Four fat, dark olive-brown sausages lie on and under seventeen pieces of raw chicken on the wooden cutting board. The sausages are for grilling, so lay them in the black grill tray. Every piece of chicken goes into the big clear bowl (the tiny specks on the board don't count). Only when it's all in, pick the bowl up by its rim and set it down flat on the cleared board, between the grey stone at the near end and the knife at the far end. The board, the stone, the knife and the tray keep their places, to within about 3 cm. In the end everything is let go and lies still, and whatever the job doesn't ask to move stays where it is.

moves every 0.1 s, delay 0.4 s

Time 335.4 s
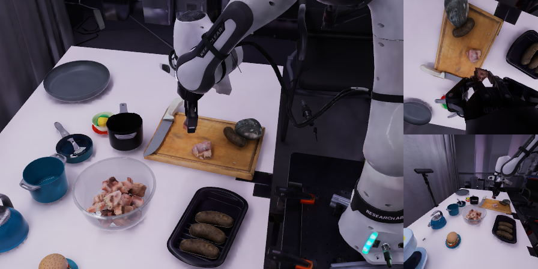C542 R492709490498600502511502401036e565568435

R501486490498499498490
R503487491498499498490
R504487493498499498490
R504487493498499498490
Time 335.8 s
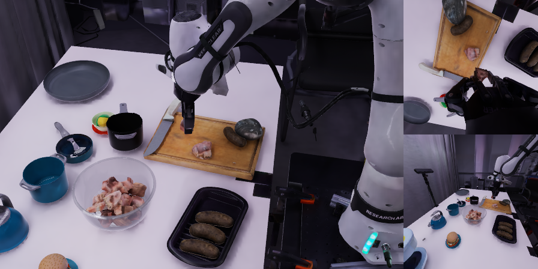C542 R490708489498600502510502401036e565568435

R504487493498499498490
R504488494
R504491496
R503495498
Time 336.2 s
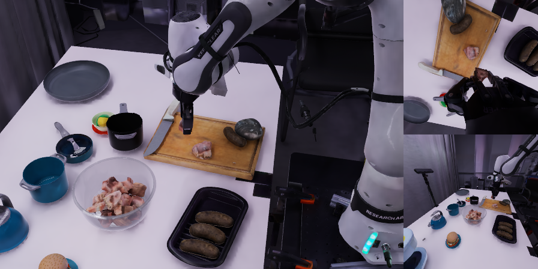C542 R490708488498600502510502401036e565568434

R503500500
R502503500
R502504500
R501504499
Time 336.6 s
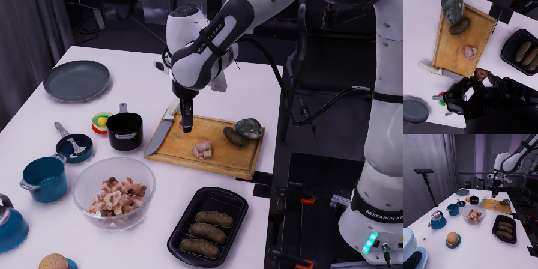C542 R490704487499600500511501401036e567566433

R500503499
R499502500
R498502501
R498501501
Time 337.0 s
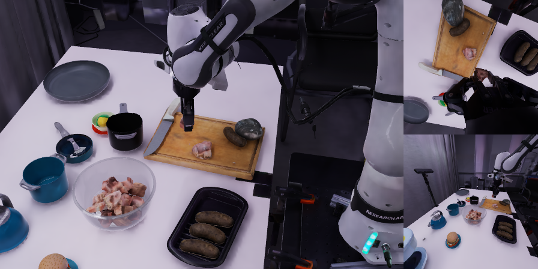C542 R491704487500600500511500401036e567566433

R498501501
R498501501
R498501501
R498501501
R498501501
R498501501
R499501501
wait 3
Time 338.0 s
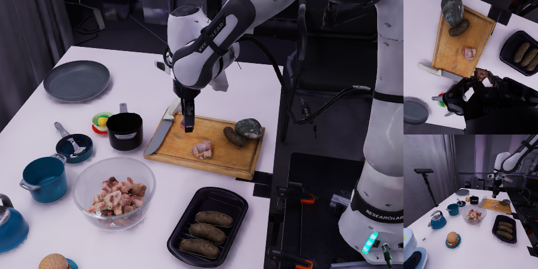C542 R491704486500600500511500401036e567566433

hold
R491501488500502500490
R483502476
R480502473500504500490
R476503467500505500490
R474503465500506499490
R474504466500506499490
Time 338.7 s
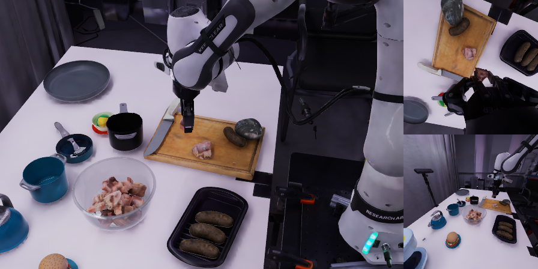C542 R490705485499600500511500401036e566566433

R471504465500506499490
R471504464500506499490
R471504466500506499490
R471504465500506499490
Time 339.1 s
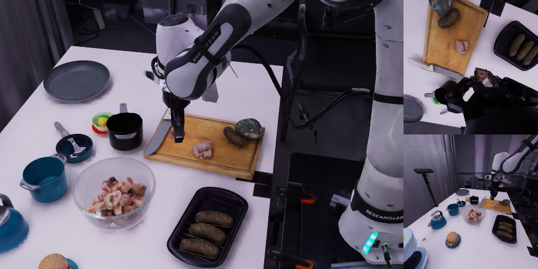C542 R482706474499600500509500400036e564567431

R471505465500507499490
R472505466500507499490
R472509466500507499490
R471513466500507498490
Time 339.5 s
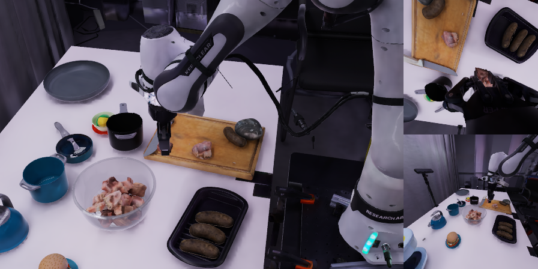C542 R474707462499600500506500400036e560568428

R473515468500506498490
R475524471500506498490
R478532475500506499490
R480536480501505499490
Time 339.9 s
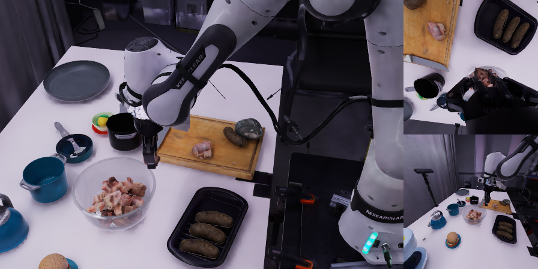C542 R466709451499600499502500400036e556571426

R484542487501504499490
R488546492501504499490
R491539498501504499490
R493531502501503499490
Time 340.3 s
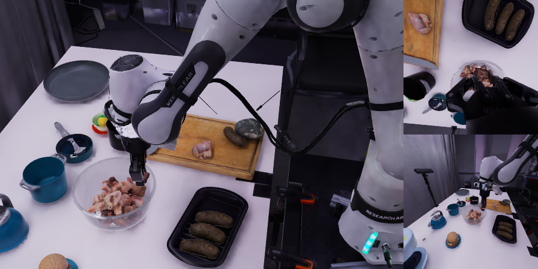C542 R460716442499600499499499400036e549575425

R494518504501503500490
R495507505501503500490
R496501504502503500515
R497498504502502500515
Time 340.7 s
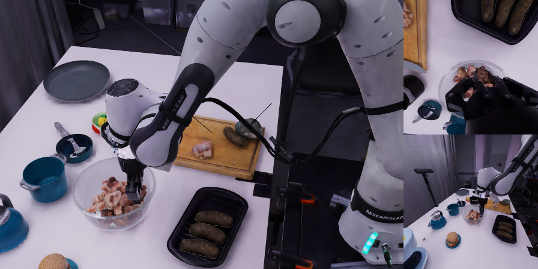C542 R459728439500600499498499400036e543581426

R498498503502502500515
R498499503501502499509
R499499502
hold
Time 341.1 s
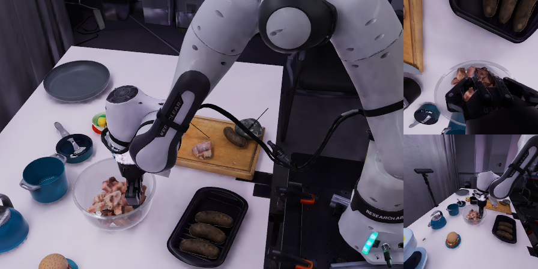C542 R458730440500600499497499400042e541584426

hold
hold
R502501500
hold
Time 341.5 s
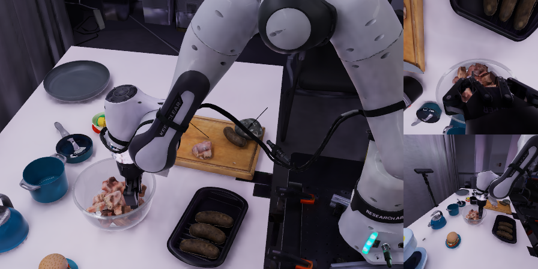C542 R457730441499600500496500400051e540584426

hold
R501485500
R501470501
R505452508500504500535
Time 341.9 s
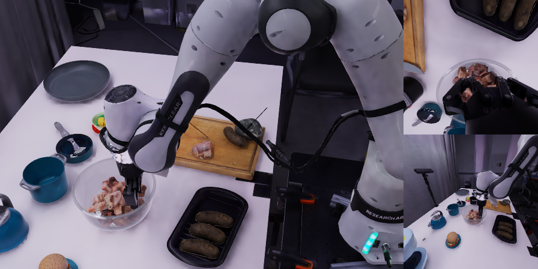C542 R457730441500600500495500400051e540584426

R511438514500507501535
R520440523500513501533
R528449529499517501523
R532463528498518501513
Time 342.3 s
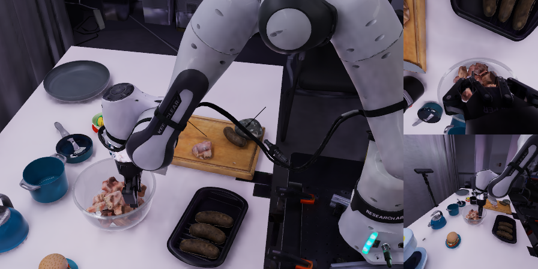C542 R456726441501600500495500400054e542582426

R535475529498519501500
R536483530498519501500
R534488528498519501500
R534489529498519501500
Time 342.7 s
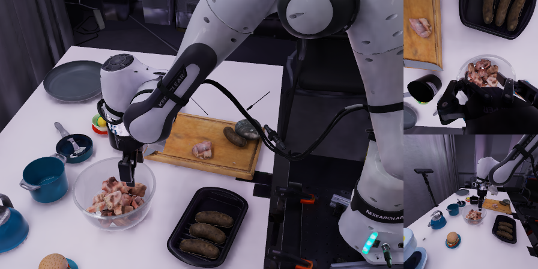C542 R459711451501600502481502402087e549575425

R533490531498520501500
R531490529498519501500
R531490530498520501500
R531490529498520502500
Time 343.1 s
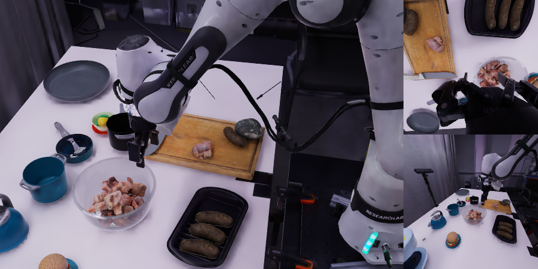C542 R467708462501600502463502407086e554572427

R529490526497519502500
R523491516497514502500
R521491512498511502500
R518492509498510502500
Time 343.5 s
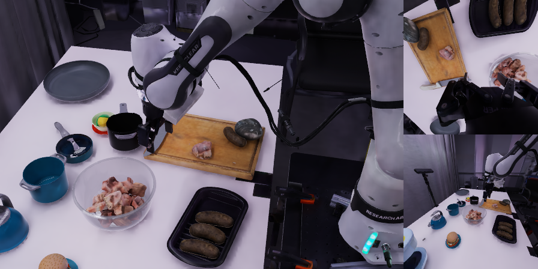C542 R474707474502600502446503416086e557571429

R517493507498510502500
R516493506498509502500
R515493505498508501500
R514494503498506501500
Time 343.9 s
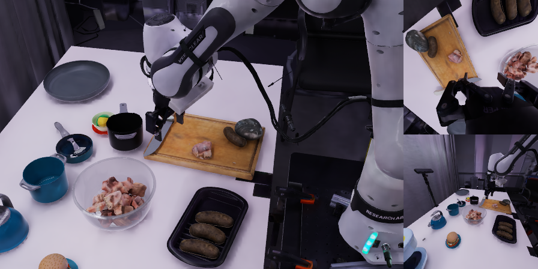C542 R479706482502600502436503423086e559570431

R513494501497506502500
R512494501497505502500
R511494501498505502500
R511494500498505502500
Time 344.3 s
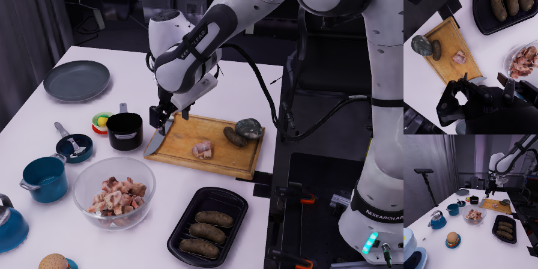C542 R482705486502600502430503428086e560570431

R509494498498504502500
R508494495498502502500
R507494494498502502500
R506495493498501502500
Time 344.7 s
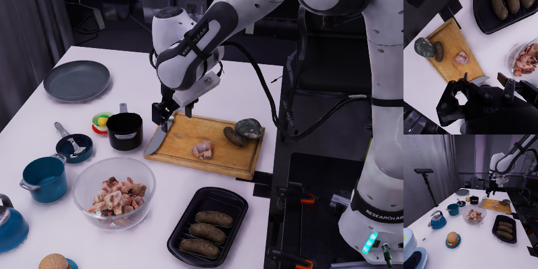C542 R483705488502600502428503431086e560569432

R506495493498501502500
R507495493498501502500
R506495494
R504496495
R502498497
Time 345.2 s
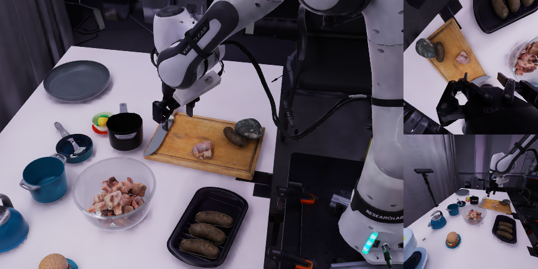C542 R484705488501600502427502432086e561569432

hold
R498501500
R498502501
R497502502
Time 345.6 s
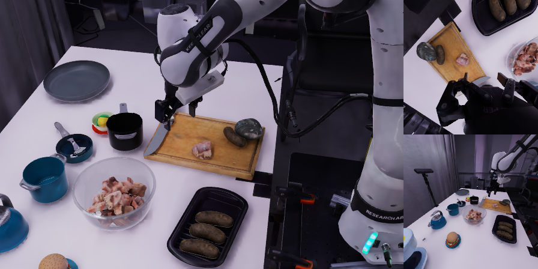C542 R486703487500600500425501434086e562568431

R497502502
R497502502
R498502502
R498502502
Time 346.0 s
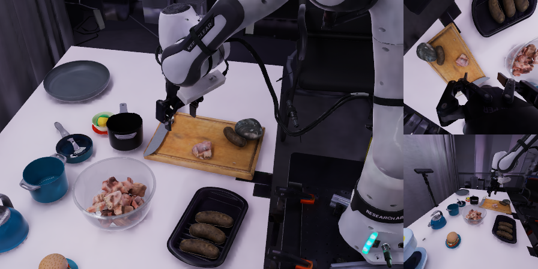C542 R486703486500600500426500433086e563567431

R499502502
R499502501
R499502501
R499502501
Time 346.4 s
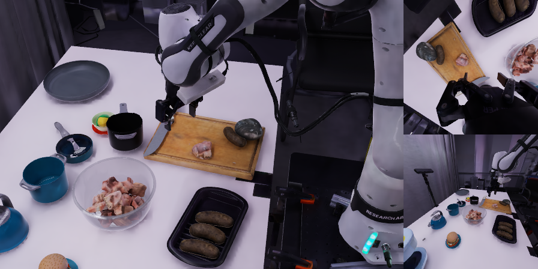C542 R486703487500600500426500433086e563568431

R499502501
hold
hold
hold
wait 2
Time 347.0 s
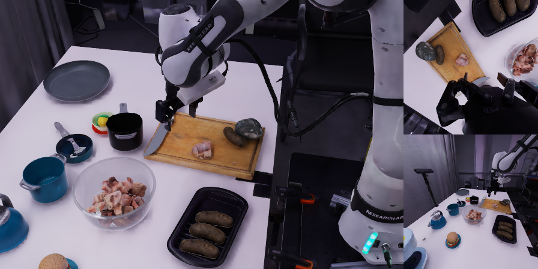C542 R486704487500600500426500433086e563568431

hold
hold
hold
hold
R511507507
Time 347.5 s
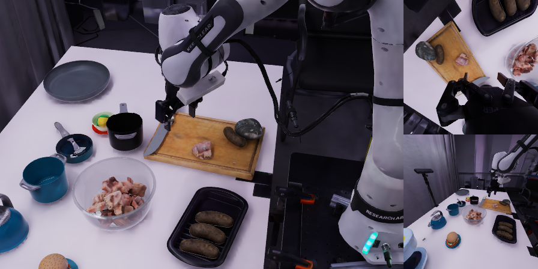C542 R485704487500600500426500433086e563568432

R522513515
R522513515
R528518518
R530520519
R526517514
R526523514
R525529514
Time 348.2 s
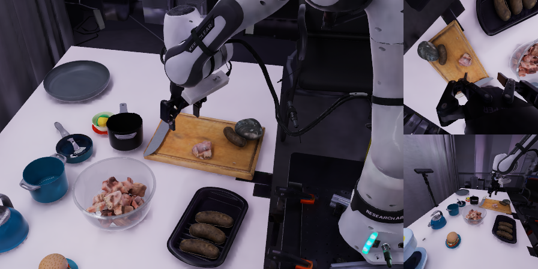C542 R490707492500600500426500433086e562569434

R520525510
R515533507
R510538503
R506533500
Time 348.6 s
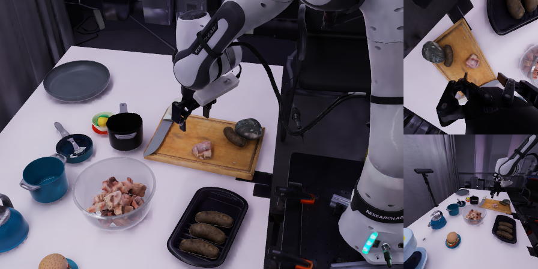C542 R497713497500600500426500433086e561571437

R503537498
R501540498
R499532500
R498529501
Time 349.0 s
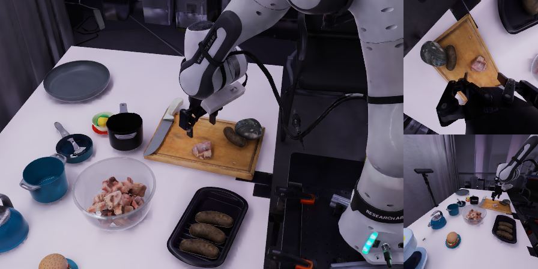C542 R501723499500600500426500433086e558575441

R497526502
R497519502
R497514502
R498508501
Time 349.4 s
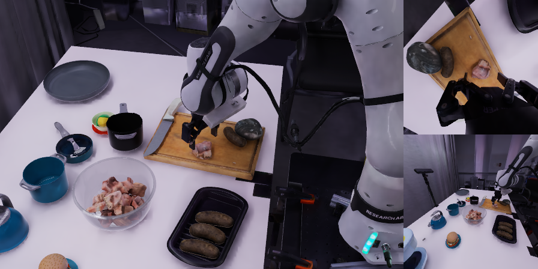C542 R502734498501600500426500433086e553580444

R498503501
R498500501
R498498501
R498498500500500500460
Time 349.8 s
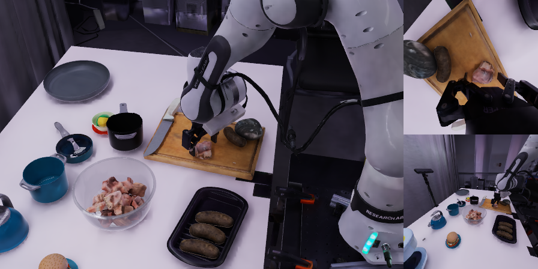C542 R502739498501600500426500433086e551584447

R499499500500500500460
R499499499500500500460
R500499499500500500460
R501500499500500500460
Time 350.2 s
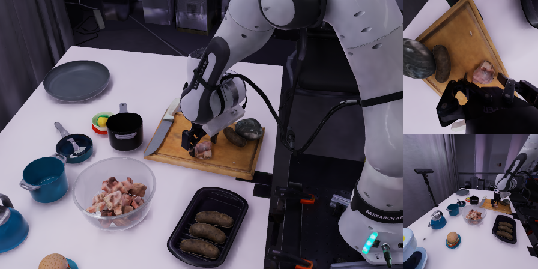C542 R501740499500600500426500433084e550584447

R501500499499500500460
R501500499499500500460
R501500499500500500460
hold
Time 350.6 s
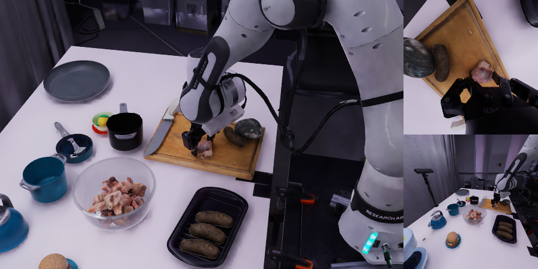C542 R501739499500600500426500433061e550584447

hold
hold
hold
R501493499
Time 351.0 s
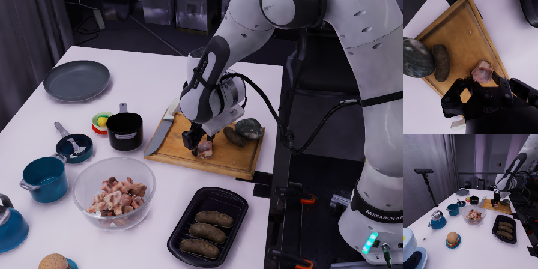C542 R501739499500600500426500433060e551583447

R501485499
R501469499
R501454498
R503439496499498499490
R506430493499496498490
R503428486499494497490
R499430479500493497490
R491439469500493497490
R484448463500493497490
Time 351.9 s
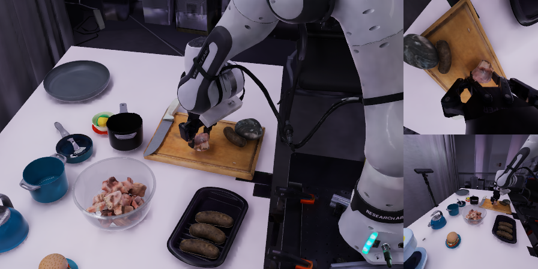C542 R498728500498600500427498432060e555578443

R492466470500496497490
R500480481500499496490
R509491491501501496490
R513496496501502496490
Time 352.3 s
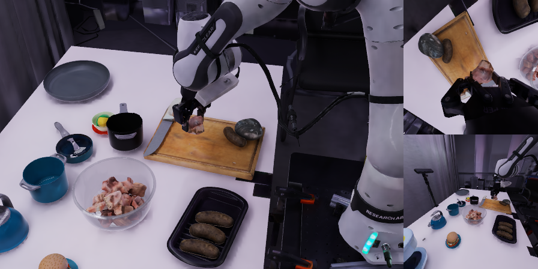C542 R492710495497600499433498426060e562570437

R513497497501502496490
R511496498501502497490
R509495498501502497490
R506494498
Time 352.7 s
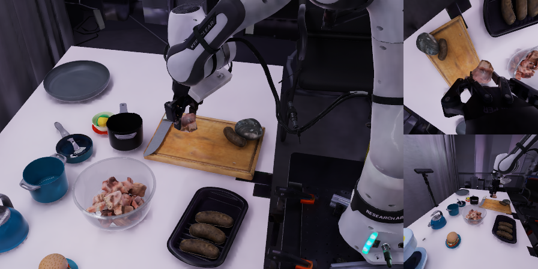C542 R489706491497600499435498424060e564568433

R503495497
R501497498
hold
hold
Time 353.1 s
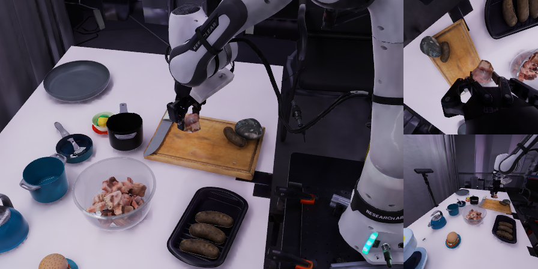C542 R492705491500600500434500425059e564567433

R500502501
R499502501
R499502501
R498502501
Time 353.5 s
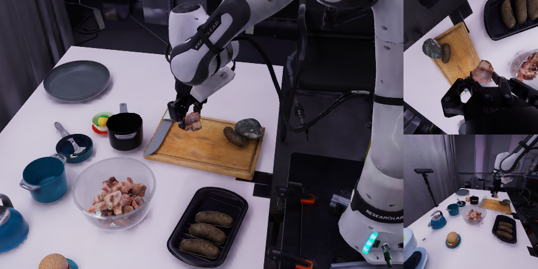C542 R492704490501600500433501425059e565567432

R498502501
R498502501
R498502501
R498502501
R498502501
R498502501
R498501501
R498501501
R498500502
R498500502
R498500502
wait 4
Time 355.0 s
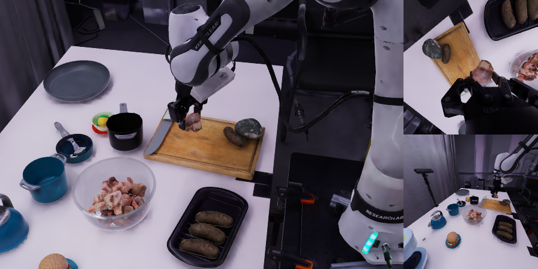C542 R492705490501600500433501425059e565567432

hold
R488500491
R477501481
R474502479
R468503474
R465504473
R463504472
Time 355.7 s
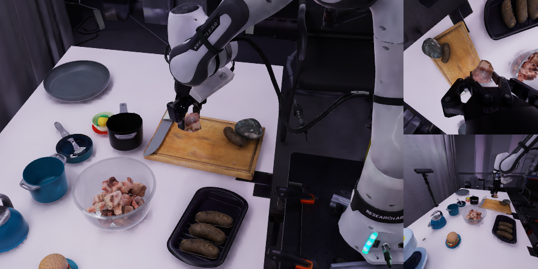C542 R490705489501600500434501425059e564567432

R461504471
R461504471
R461503471
R461503471
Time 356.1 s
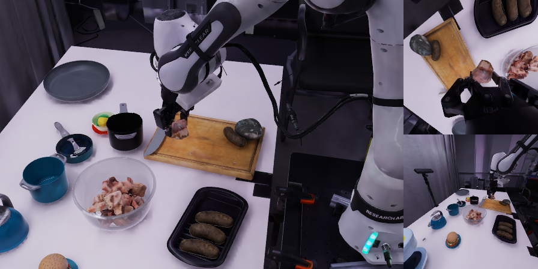C542 R480705481499600501435500424059e560569430

R461503471
R461504471
R461504472
R461504472
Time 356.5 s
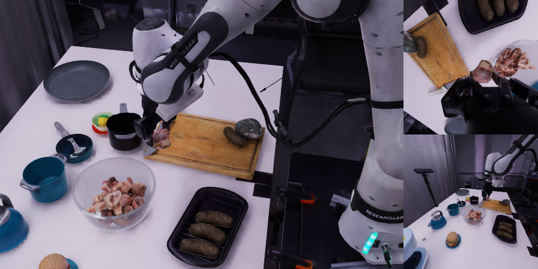C542 R468706472499600501435500424059e555572429

R461504472
R461506472
R461509472
R461511472499502499490
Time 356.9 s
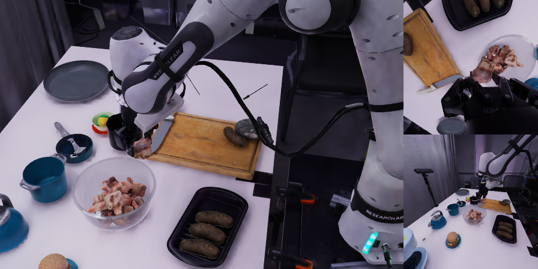C542 R456707463499600501435500424059e549576427

R464520475
R467528478
R471534480
R477541485
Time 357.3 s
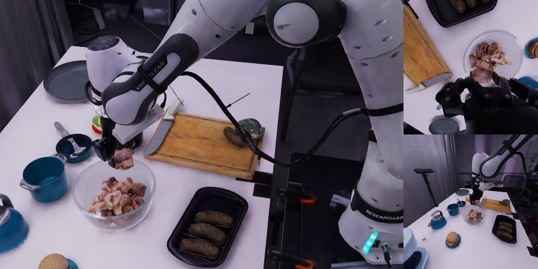C542 R445709454499600500435499424059e543581425

R482545490
R487538495
R490529498
R493517499
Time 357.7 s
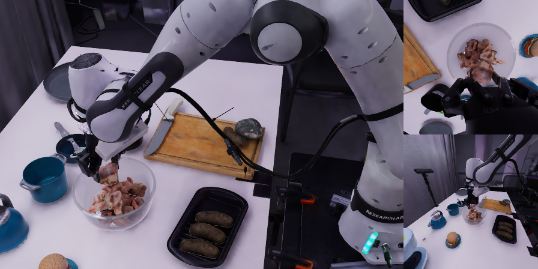C542 R437717448499600500435499424059e536589424

R498512498
R500510498500502499515
R501508498500502499515
R501508498500502499515
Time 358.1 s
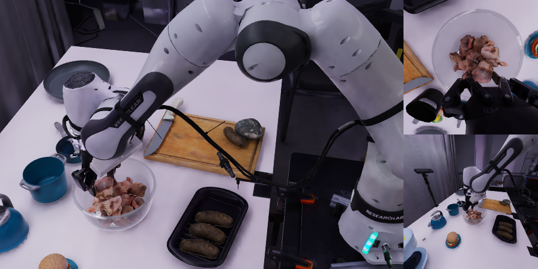C542 R433726447499600500435499424059e531595424

R501506498500502499509
R500504498
R500502498
R500502498
